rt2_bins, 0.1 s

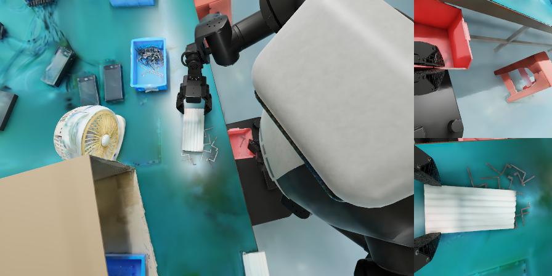R 221 -246 9, 16 41 -90, 96 -26 5, 73. L 15 -104 -81, 19 -73 -65, -91 11 -39, 3. Camera 237 34 872, -5 -20 -98, -97 23 0

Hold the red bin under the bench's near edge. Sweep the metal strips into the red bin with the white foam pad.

0 126 129 128 128 128 128 118 128 128 128 128 128 128 255
